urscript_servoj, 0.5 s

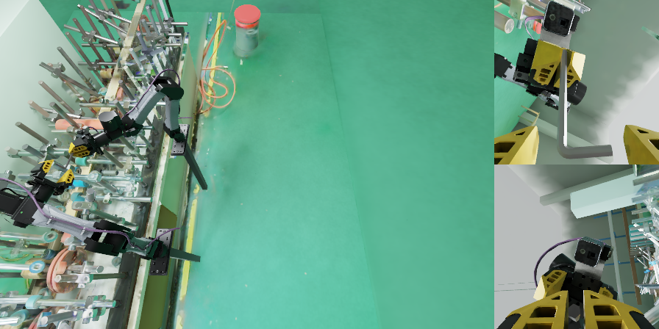R joints 43 69 42 40 -3 106, 289 -25 1238, 67 71 23, -4 35 -94, 6. L joints -16 91 100 -51 77 -74, 281 60 1279, -12 -98 -15, 43 -19 88, 55. Camera -406 389 2034, 1 -42 -91, -100 -2 0
servoj([0.7531, 1.2087, 0.7374, 0.7042, -0.0600, 1.8584]) # right
rq_move(239) # right
servoj([-0.2822, 1.5934, 1.7395, -0.8939, 1.3449, -1.3002]) # left
rq_move(104) # left

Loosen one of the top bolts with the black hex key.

servoj([0.7531, 1.2078, 0.7325, 0.7002, -0.0599, 1.8584]) # right
rq_move(255) # right
servoj([-0.2061, 1.7166, 1.9520, -1.3542, 1.3940, -0.9385]) # left
rq_move(102) # left
